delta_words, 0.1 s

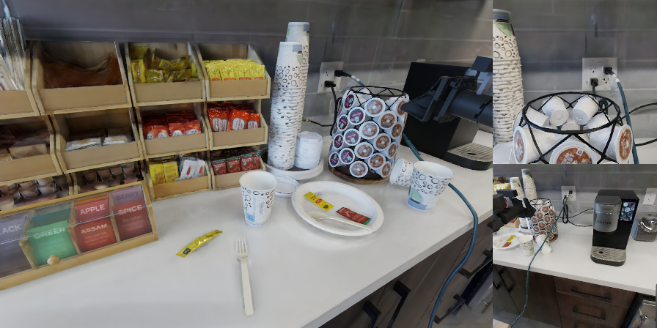R 439 151 629, -41 -11 90, 91 0 42, 64. Camera 400, 1 46 89, 100 -2 0

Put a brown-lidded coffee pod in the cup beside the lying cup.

R left 4 down 8 away 8 tipnear 1 tipright 1 close 1
